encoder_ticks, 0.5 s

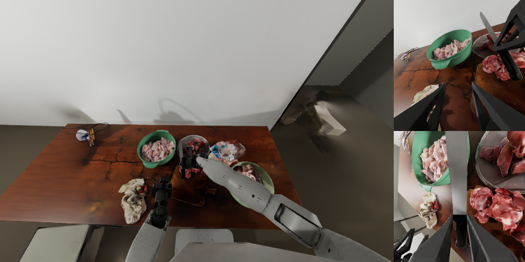R joints -23 -17 58 86 -89 -37 -33, 501 157 163, 24 58 -78, 25 -81 -53, 28. L joints -34 18 -10 -114 2 19 -23, 394 263 181, 87 19 -45, 5 -95 -31, 51. Torso joints -105. Base. Camera 160 59 922, 63 1 -77, 0 -100 -1
1783,1855,2703,3023,1040,1626,1671,28,1659,2249,1938,755,2075,2267,1782,51,-105,0,0,2048

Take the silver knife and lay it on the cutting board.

1691,1755,2900,3106,1237,1597,1696,0,1618,2300,2036,742,2222,2204,1914,52,-105,0,0,2048
